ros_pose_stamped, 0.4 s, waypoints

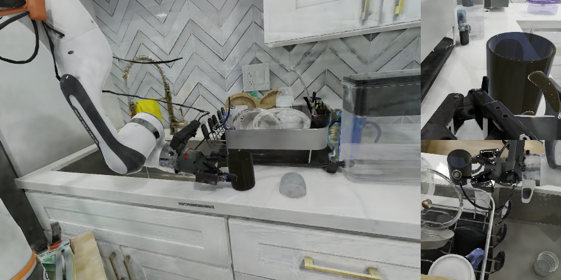R 516 -98 288, 57 -80 -19, -82 -58 -2, 65. Camera 185 -481 566, 52 78 -33, 80 -59 -12
pose: {position: {x: 0.5164, y: -0.0981, z: 0.2877}, orientation: {x: 0.680, y: -0.360, z: 0.571, w: 0.285}}
gripper: {position: 0.0653}

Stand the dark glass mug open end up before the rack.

pose: {position: {x: 0.5135, y: -0.0982, z: 0.2865}, orientation: {x: 0.682, y: -0.361, z: 0.569, w: 0.284}}
gripper: {position: 0.0255}
